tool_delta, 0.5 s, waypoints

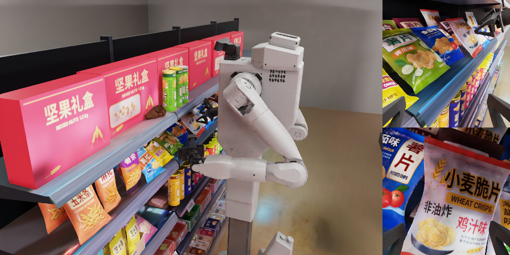R 52 672 2052, -87 36 33, 23 -28 93, 89. L -13 707 1629, -19 2 98, 98 0 19, 89. Camera 1139, 0 34 94, 100 0 0

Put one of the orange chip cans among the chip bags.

L310505526505502500501
